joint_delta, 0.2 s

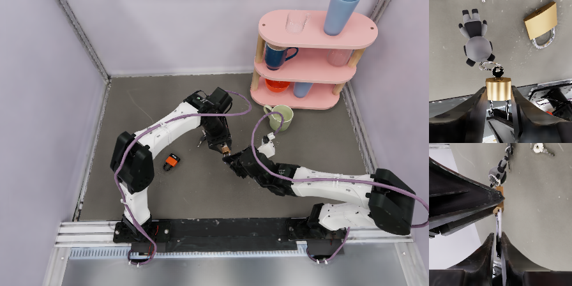R joints 62 70 36 -1 27 93, 214 -5 157, 74 43 -52, -32 -46 -83, 9. L joints -41 108 94 -61 9 -53, 263 4 148, 8 -29 -95, 17 -94 30, 29. Camera -171 15 975, 48 3 -88, -1 -100 -4

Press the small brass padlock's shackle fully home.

R501500495508499503491 L500500499500501502471
